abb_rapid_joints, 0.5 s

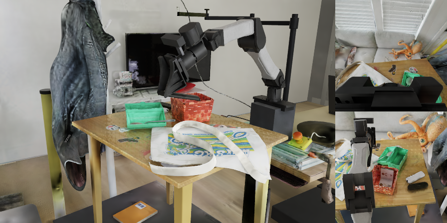R joints 10 139 127 -20 9 2, 648 94 144, 86 0 -51, 3 -100 5, 34. Camera 1140 924 367, -50 -82 -28, -85 52 0
MoveAbsJ [10.5,138.6,127.5,-19.9,8.9,2.1], vmax, fine, tool0;
g_MoveTo 34.5;

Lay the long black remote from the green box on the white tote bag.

MoveAbsJ [16.3,137.8,132.1,-29.7,5.3,1.1], vmax, fine, tool0;
g_MoveTo 0.0;
